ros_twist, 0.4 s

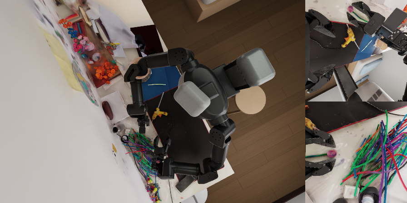R 418 35 14, 19 35 -92, 88 -47 0, 36. L 306 153 158, -55 -67 -49, -76 18 62, 85. Camera 296 -43 1484, -2 -5 -100, -89 47 0

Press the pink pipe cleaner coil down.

right_twist: {linear: {x: 0.000, y: 0.001, z: -0.001}, angular: {x: 0.00, y: 0.00, z: 0.00}}
right_gripper: {position: 0.036}
left_twist: {linear: {x: 0.000, y: 0.000, z: 0.000}, angular: {x: 0.00, y: 0.00, z: 0.00}}
left_gripper: {position: 0.085}
